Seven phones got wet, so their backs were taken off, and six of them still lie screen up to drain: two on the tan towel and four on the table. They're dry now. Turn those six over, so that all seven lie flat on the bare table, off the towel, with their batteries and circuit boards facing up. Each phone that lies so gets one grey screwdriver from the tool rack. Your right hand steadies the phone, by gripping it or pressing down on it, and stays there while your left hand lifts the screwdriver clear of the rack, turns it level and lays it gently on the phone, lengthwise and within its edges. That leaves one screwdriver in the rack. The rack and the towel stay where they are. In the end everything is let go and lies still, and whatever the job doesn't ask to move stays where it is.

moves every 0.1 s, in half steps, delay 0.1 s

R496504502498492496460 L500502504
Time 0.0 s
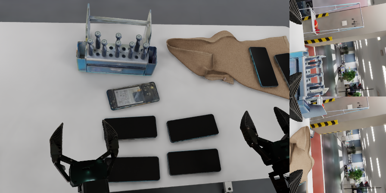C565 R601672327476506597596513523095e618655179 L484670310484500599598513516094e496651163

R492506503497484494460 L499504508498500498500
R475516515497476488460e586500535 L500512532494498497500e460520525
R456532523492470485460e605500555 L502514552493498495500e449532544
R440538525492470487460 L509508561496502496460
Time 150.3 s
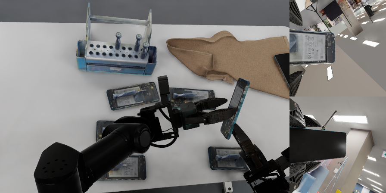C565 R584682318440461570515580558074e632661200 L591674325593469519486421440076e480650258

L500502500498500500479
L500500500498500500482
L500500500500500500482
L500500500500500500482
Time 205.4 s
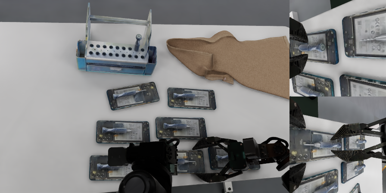C565 R566722292417555497497500600084e653652223 L553712291547587513497487599026e471664221

R500500500500500500510 L473432507502486498500
L487458506502492498500e476488523
R512480501 L469460513502490500540e463482526
R524460501 L447448516502486500540
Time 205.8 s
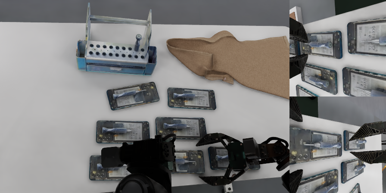C565 R566721292417555497496501600095e655650222 L548703292547587517489487598034e467662223

R547442505 L436440523504486498540
R561432505 L428446526504484498540
R565442507 L434458521502486498530e451472508
R563450507 L443468516500488498519e451470508
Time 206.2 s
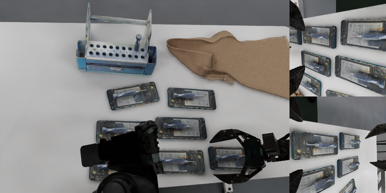C565 R577709293417555497497501600095e662644221 L535693296546586522478487597086e459658224

R555460504 L446468522502490500508
R557460508 L446470522504490500500
R561460505 L442472521502488500500
R553468506 L449478514500490500500e467478496
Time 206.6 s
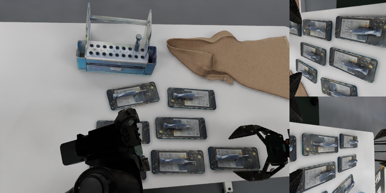C565 R588701294417555497496501600095e668636219 L524687300545585527471485595094e452653224

R551472506 L449478516502490498500e467476494
R549474505 L448476520502488500500
R547478507 L454480517502488500500
R535484504 L469486511502492498500
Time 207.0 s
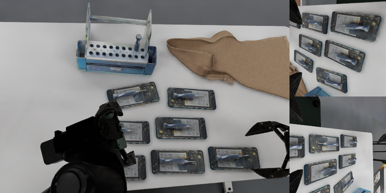C565 R597695295417555497496500600095e672631219 L514683303543585531464484592094e447650222

R528488503 L475490507500492498500
R524490501 L479494506500490498500e488488497
R522492502 L481494506500492500500e486488500
R518492502 L483492506502492500500
